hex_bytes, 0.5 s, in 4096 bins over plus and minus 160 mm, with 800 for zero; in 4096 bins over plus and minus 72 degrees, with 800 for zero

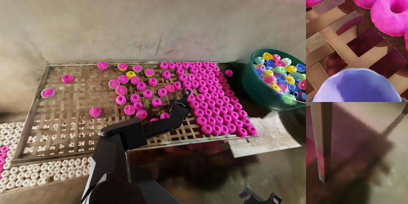R 595 698 -47, 61 51 61, 76 -18 -62, 99. L 240 645 377, 32 70 64, 89 0 -45, 63. Base. Camera 681, 11 85 51, 99 -13 0

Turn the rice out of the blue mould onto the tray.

8008008008008008000197808068747FE7FE8036AD800800800
